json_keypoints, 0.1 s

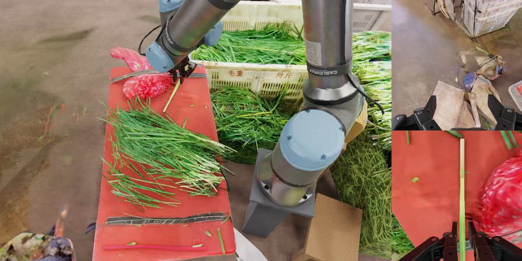R 401 -679 386, 0 0 -100, 100 -6 0, 22. L 369 411 854, 49 -1 -87, -2 -100 -1, 87. Camera 150 -2 1120, 15 -54 -83, -96 -27 1
{"right": {"points": [401.0, -678.6, 505.7, 380.3, -677.4, 385.7, 421.7, -679.7, 385.7]}, "left": {"points": [310.7, 411.2, 958.8, 368.1, 357.0, 853.8, 370.3, 464.2, 854.4]}}

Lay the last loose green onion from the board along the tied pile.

{"right": {"points": [401.1, -678.6, 503.1, 380.5, -677.4, 383.1, 421.4, -679.7, 383.1]}, "left": {"points": [310.7, 411.2, 958.9, 368.1, 356.9, 853.8, 370.3, 464.3, 854.4]}}
